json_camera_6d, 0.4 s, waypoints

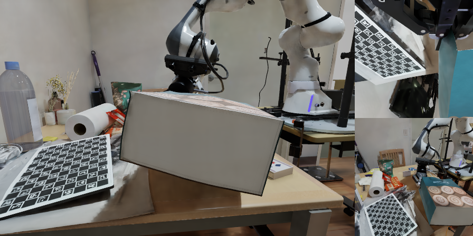R -37 -12 518, -34 55 -76, 94 22 -27, 6. Camera 230, -1 -98 -21
{"arm": {"position": [-0.037, -0.012, 0.518], "rotation": [-0.019, 0.803, 0.596, 0.939, 0.219, -0.265], "gripper": 0.006}}

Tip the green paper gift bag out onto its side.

{"arm": {"position": [-0.052, 0.033, 0.515], "rotation": [0.093, 0.744, 0.662, 0.966, 0.095, -0.242], "gripper": 0.000}}
